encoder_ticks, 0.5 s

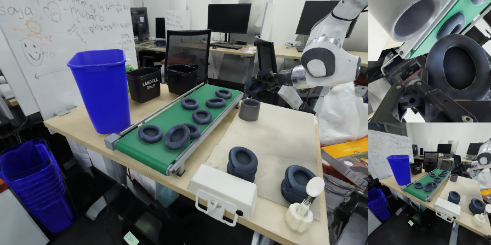R joints -3 29 -22 -118 133 136 -102, 686 -225 177, 91 11 -41, 19 77 62, 78. Camera 180 481 465, 72 -45 -53, -53 -85 0
2018,2379,1792,705,3563,3591,884,78

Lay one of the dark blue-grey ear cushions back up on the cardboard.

1987,2429,1719,732,3500,3502,628,55
